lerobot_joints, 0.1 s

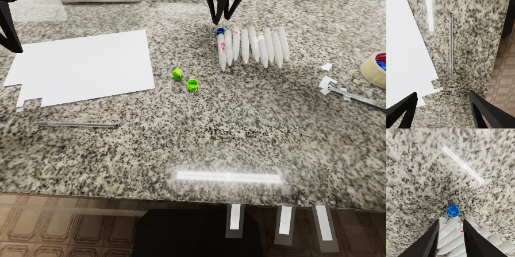R joints -106 12 112 -72 -115 -18 78, 646 -38 44, 0 -1 -100, 58 -81 1, 32. L joints 136 -63 -122 121 109 -41 -88, 388 265 119, 1 0 -100, -100 3 -1, 69. Torso joints 100. Base. Camera 220 27 258, 50 0 -87, 1 -100 1
{"right_j1.pos": -106.2, "right_j2.pos": 12.0, "right_j3.pos": 112.2, "right_j4.pos": -71.6, "right_j5.pos": -115.0, "right_j6.pos": -18.2, "right_j7.pos": 78.0, "right_grip.pos": 32, "left_j1.pos": 135.7, "left_j2.pos": -63.4, "left_j3.pos": -122.5, "left_j4.pos": 120.7, "left_j5.pos": 109.0, "left_j6.pos": -40.5, "left_j7.pos": -88.0, "left_grip.pos": 69, "t1.pos": 100.0, "forward.pos": 0.0, "left.pos": 0.0, "turn_left.pos": 0.0}

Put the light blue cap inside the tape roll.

{"right_j1.pos": -105.2, "right_j2.pos": 12.0, "right_j3.pos": 112.6, "right_j4.pos": -71.6, "right_j5.pos": -114.7, "right_j6.pos": -18.2, "right_j7.pos": 77.2, "right_grip.pos": 33, "left_j1.pos": 135.7, "left_j2.pos": -63.4, "left_j3.pos": -122.5, "left_j4.pos": 120.7, "left_j5.pos": 109.0, "left_j6.pos": -40.5, "left_j7.pos": -88.0, "left_grip.pos": 70, "t1.pos": 100.0, "forward.pos": 0.0, "left.pos": 0.0, "turn_left.pos": 0.0}
